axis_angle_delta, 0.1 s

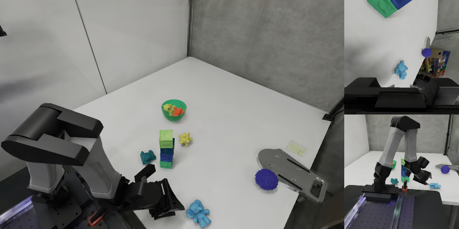R 257 -290 90, 69 -31 -65, 54 -37 75, 46. Camera 108 -412 731, 52 51 -69, 70 -71 0

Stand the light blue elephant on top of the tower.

position: -0.6 -1.4 -0.8; rotation: -0.91 0.06 0.41 4.6; gripper: 4.6
